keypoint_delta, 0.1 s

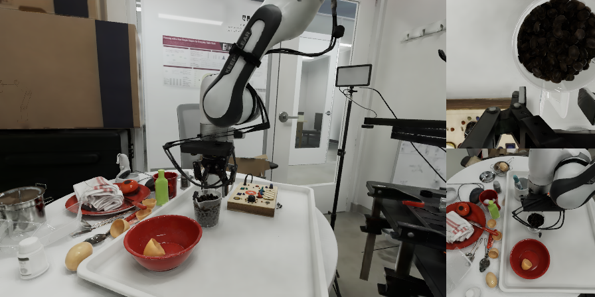R -19 262 623, 1 100 0, -94 1 34, 55. Camera 336, 0 19 98, 100 -2 0

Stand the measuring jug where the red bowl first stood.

R500502501504501499495500501
